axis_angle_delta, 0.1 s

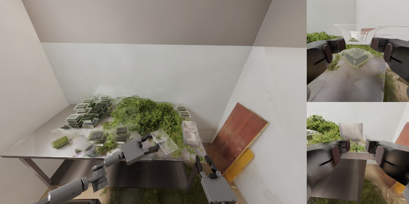R 561 -398 19, 100 3 -6, 3 -100 -1, 63. L 655 -38 110, 53 -84 -5, -85 -53 -1, 72. Base. Camera 50 1 816, 87 -1 -49, 0 -100 2

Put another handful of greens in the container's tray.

right position: -0.4 -0.1 0.0; rotation: -0.49 0.86 -0.09 0.3; gripper: 6.3
left position: 0.0 0.0 0.0; rotation: 0.56 -0.82 -0.14 0.1; gripper: 5.5
